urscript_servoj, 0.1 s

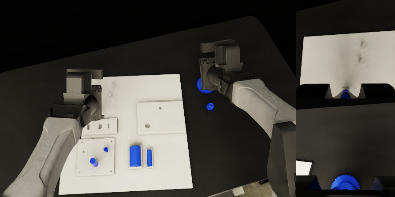R joints -8 117 79 -10 0 0, 497 -317 28, 66 -8 -74, -13 -99 0, 30. L joints -20 127 99 -27 -1 -2, 495 66 35, 55 -19 -81, -32 -95 0, 11. Camera 146 -5 777, 42 -12 -90, -29 -96 0
servoj([-0.1344, 2.0479, 1.3859, -0.1789, -0.0064, -0.0006]) # right
rq_move(153) # right
servoj([-0.3547, 2.2105, 1.7305, -0.4709, -0.0202, -0.0309]) # left
rq_move(218) # left

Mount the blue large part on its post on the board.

rq_move(199) # right
servoj([-0.3493, 2.2047, 1.7297, -0.4749, -0.0171, -0.0269]) # left
rq_move(229) # left
